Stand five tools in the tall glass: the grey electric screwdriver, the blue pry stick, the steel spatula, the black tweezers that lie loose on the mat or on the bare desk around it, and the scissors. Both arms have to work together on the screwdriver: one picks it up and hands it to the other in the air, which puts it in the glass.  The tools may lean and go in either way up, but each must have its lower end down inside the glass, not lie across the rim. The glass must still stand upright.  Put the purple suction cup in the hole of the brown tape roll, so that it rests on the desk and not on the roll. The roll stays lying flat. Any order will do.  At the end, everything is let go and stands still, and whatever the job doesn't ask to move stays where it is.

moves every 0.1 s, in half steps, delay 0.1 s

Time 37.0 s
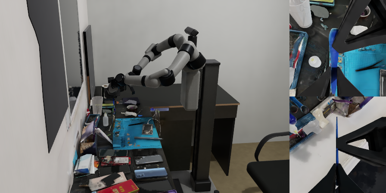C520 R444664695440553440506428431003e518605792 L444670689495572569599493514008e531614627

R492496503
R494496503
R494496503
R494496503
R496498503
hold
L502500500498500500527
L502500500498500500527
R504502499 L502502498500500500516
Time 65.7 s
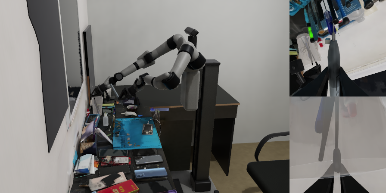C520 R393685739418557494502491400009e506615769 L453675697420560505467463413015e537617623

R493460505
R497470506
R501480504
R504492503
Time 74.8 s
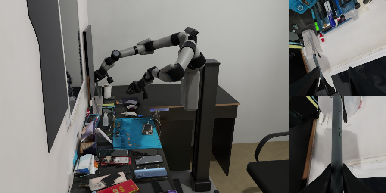C520 R405663742447582524460500408015e506597771 L467664696420560504468462413041e543604618

R495578495
R495560493
R493546495
R490540497
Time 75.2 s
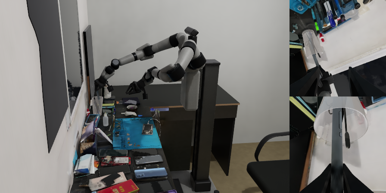C520 R404675742448582524460501408015e505603768 L467664696420560504468462413041e543604618

R494528497498500502518
R501514496498500500518
R500504498498500500515
hold
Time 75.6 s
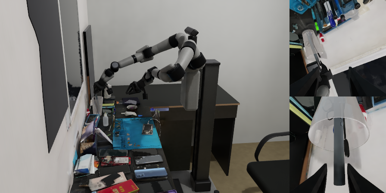C520 R403679741448582523460500408031e504606766 L467664696420560504468462413041e543604618

hold
hold
hold
hold
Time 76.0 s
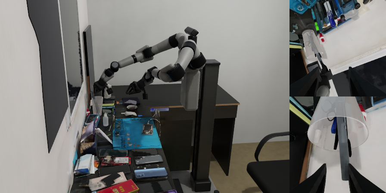C520 R403679741447582523460500408031e504605766 L467664696420560504468462413041e543604618

R500468500
R500436500
R504410499
R508400501
R518424500
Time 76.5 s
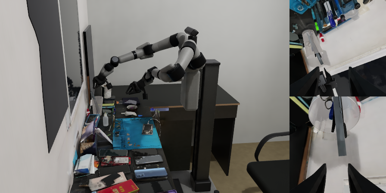C520 R403667740447582522460498408031e505600769 L467664696420560504468462413041e543604618

R520442501
R516472504
R507494505
R505506507
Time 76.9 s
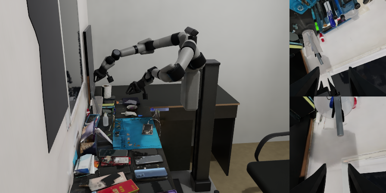C520 R405656739446581522461499408031e507594772 L467664696420560504468462413041e543604618

R505506505
R505506505
R505506505
R504504503
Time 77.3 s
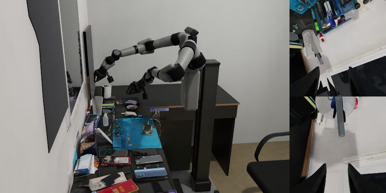C520 R405656739447582522460499408031e507594773 L467664696420560504468462413041e543604618

hold
hold
hold
hold
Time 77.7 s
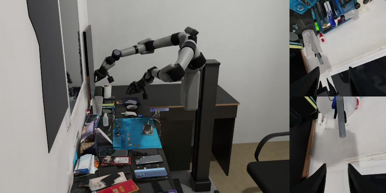C520 R406656740447582523460500408031e507594773 L467664696420560504468462413041e543604618

hold
hold
hold
hold
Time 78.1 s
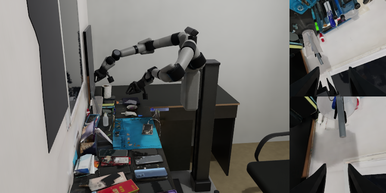C520 R406656740447582523460500408031e507594773 L467664696420560504468462413041e543604618

hold
hold
hold
hold
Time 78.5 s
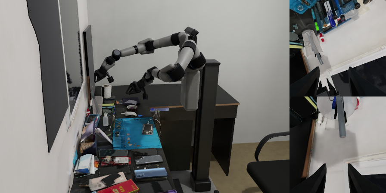C520 R406656740447582523460500408031e507594773 L467664696420560504468462413041e543604618

done
